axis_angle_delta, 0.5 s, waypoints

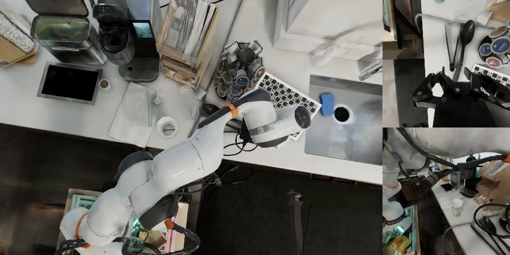R 472 -500 118, 2 27 -96, 100 -8 0, 63. Camera 276 -288 1127, 17 2 -99, 13 -99 0

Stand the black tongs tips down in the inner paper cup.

position: 0.5 6.5 -7.8; rotation: -0.01 0.03 -1.00 7.5; gripper: 6.3
